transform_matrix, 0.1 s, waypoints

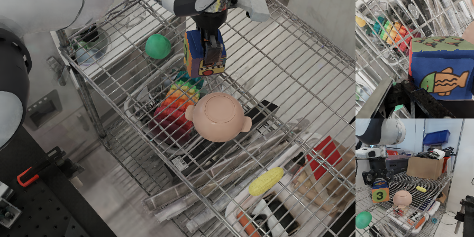R 737 109 113, -1 1 -100, -53 -85 0, 69. Camera 342 -249 852, 29 33 -90, 75 -66 0
matrix: 0.845 -0.535 -0.009 0.737 -0.535 -0.845 0.006 0.109 -0.011 0.000 -1.000 0.113; gripper: 0.069

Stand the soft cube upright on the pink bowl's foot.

matrix: 0.843 -0.538 0.000 0.735 -0.538 -0.843 0.001 0.098 -0.001 -0.001 -1.000 0.119; gripper: 0.029
